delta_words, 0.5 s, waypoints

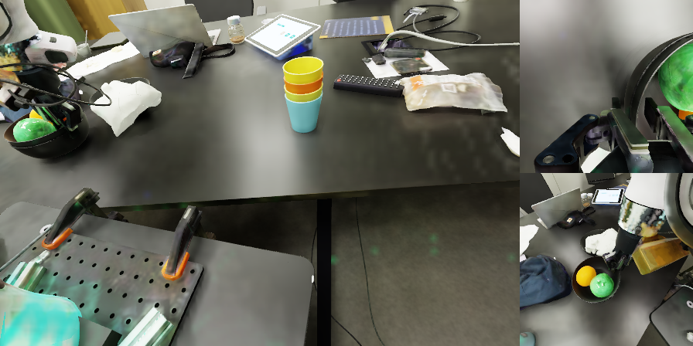R -496 291 494, -24 97 10, -89 -26 37, 29. Camera 361, -10 71 70, 99 14 0

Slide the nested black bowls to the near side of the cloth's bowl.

R down 7 away 3 cw 1 close 29
